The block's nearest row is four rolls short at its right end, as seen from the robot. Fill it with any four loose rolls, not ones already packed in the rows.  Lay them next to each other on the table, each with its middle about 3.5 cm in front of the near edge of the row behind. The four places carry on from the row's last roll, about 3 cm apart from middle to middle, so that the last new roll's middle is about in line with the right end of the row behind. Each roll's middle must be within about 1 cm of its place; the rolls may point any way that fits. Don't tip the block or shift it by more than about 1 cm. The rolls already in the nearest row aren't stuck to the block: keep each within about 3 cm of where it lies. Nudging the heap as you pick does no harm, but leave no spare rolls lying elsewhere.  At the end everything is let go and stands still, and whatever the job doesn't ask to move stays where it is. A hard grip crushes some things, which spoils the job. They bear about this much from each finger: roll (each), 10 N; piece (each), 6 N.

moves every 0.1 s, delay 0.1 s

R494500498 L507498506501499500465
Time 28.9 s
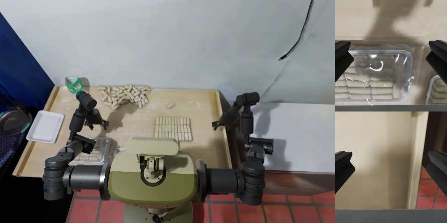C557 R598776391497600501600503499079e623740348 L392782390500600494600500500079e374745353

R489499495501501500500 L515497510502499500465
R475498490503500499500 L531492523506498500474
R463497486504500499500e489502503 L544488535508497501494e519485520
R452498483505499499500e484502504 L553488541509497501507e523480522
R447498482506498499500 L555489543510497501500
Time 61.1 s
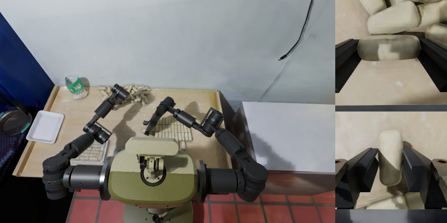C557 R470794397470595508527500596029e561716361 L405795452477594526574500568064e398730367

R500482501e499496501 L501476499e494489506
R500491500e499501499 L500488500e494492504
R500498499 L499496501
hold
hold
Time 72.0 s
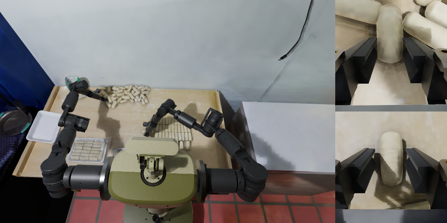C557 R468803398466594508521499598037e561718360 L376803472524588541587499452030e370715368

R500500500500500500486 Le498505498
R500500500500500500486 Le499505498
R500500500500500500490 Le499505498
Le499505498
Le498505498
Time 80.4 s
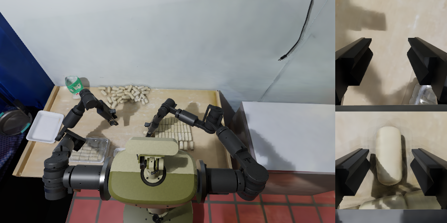C557 R472803397470595508521499598045e563712363 L418778406525596508530500404042e361735355

R500500499500500500485
hold
hold
hold
R500493500
R500487501
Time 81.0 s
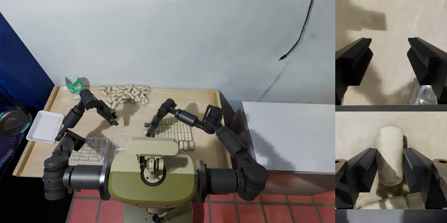C557 R472803396470595507521500598030e563711363 L418778406525596508530500404042e361735355

R500477500
R500467500
R500473501
R500482501e502497502
R500491500e501502500
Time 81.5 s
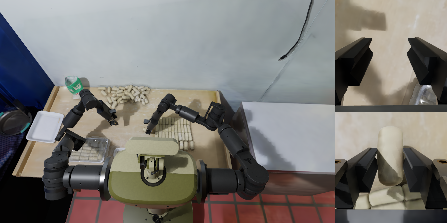C557 R472790396470595507521499598030e564706365 L418778406525596508530500404042e361735355

R500498500
hold
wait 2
R508499498500504500500
R517499496500507500500
R538499492500514500500
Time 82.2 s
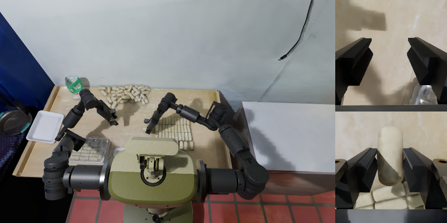C557 R475789395469595509526500596030e571707366 L418778406525596508530500404042e361735355

R553498489500522500500
R564498488501525499500
R568498486501526499500e557507502
R570499486501526499500e554510497
R569500485500527500500
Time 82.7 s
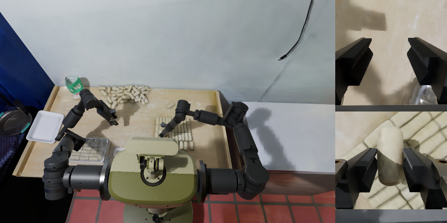C557 R507788387477595521568500573030e597708368 L418778406525596508530500404042e361735355

R568500485500527500500
R569501485501527499500
R569503485501527499500
R568504484500527500500
R568505484500527500500
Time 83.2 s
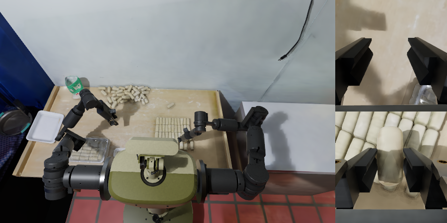C557 R543788378490595530596501529030e618704364 L418778406525596508530500404042e361735355

R568505484500527499500
R545515493501516499500
R527527500501507498500
R509530497500503500500
R501526499
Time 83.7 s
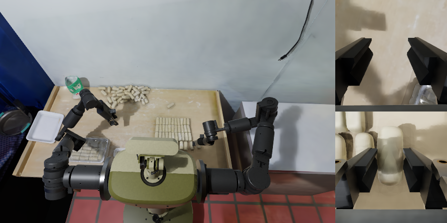C557 R563800373499595531600501501030e624687363 L418778406525596508530500404042e361735355

R495515501e489506505
R490505502e485498506
R489501503
R490501502
R494500501500500500509
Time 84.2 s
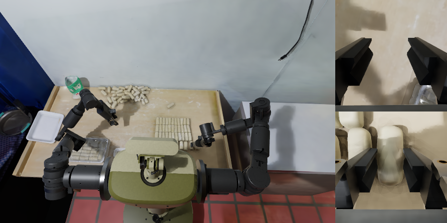C557 R560803374500595531600499501031e621690365 L418778406525596508530500404042e361735355

R497500500500500500509
R498500500500500500508
hold
hold
hold
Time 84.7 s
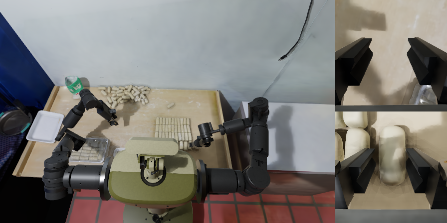C557 R559803373500595531600500501037e620690365 L418778406525596508530500404042e361735355

hold
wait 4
R500491500
R501483500
R513479501497500500500
R526480502493500500500
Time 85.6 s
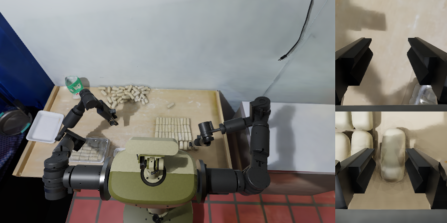C557 R560798373499596529600500503037e624687363 L418778406525596508530500404042e361735355

R535492503491501500500
R539503503490502500500
R525518501494502500500
R508529500
R495521498
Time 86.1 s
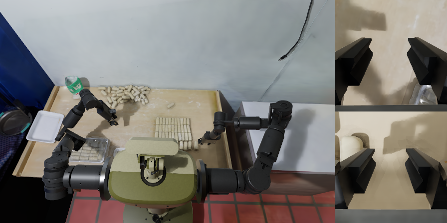C557 R573802375499598518600501501037e636683356 L418778406525596508530500404042e361735355

R490508498
R488502498
R488501498
R488500498
R488500498
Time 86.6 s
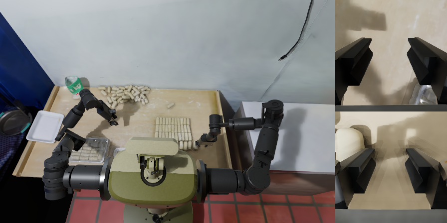C557 R568804374499598518600500501037e631687360 L418778406525596508530500404042e361735355

R490500498
R490501498e487496506
R493501499e491495504
R498500499
hold
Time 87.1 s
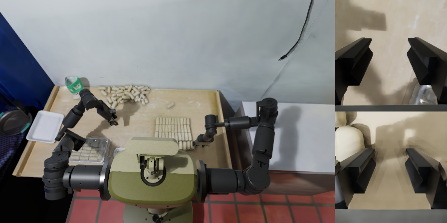C557 R565804374500598518600500501037e627686362 L418778406525596508530500404042e361735355

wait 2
R501493500
R502486500
R501474500500500500540
R500464500500500500540
R484463500501500500530
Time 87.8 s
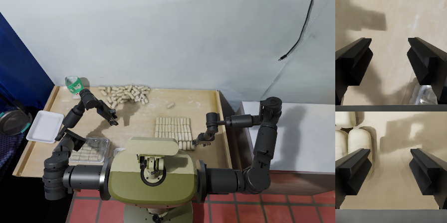C557 R564794373499599517600501502066e626681362 L418778406525596508530500404042e361735355

R469465499502501500511
R462468498
R463471498502499500500
R473479499
R484487499
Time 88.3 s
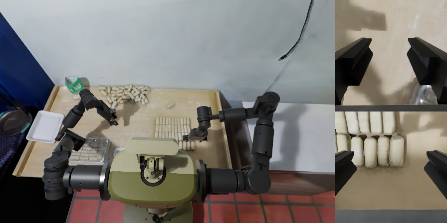C557 R547779372498598520600501502077e616672364 L418778406525596508530500404042e361735355

R493494499
R498498500
hold
hold
hold
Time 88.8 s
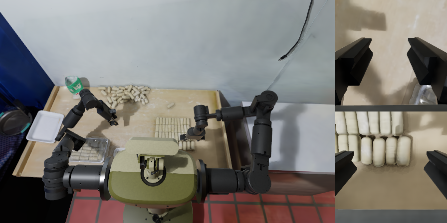C557 R546777372499598520600501501077e613671365 L418778406525596508530500404042e361735355

hold
hold
hold
hold
hold
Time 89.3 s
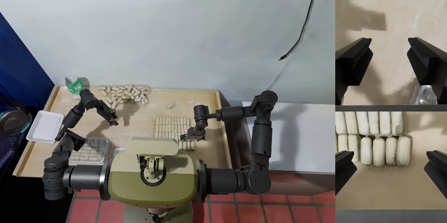C557 R546777372499598520600501501077e613671365 L418778406525596508530500404042e361735355

hold
hold
hold
hold
hold
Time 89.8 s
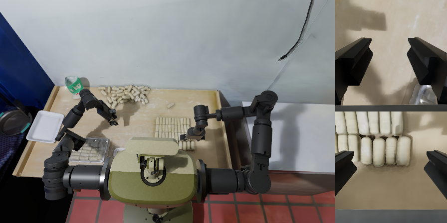C557 R546777372499598520600501501077e613671365 L418778406525596508530500404042e361735355

done
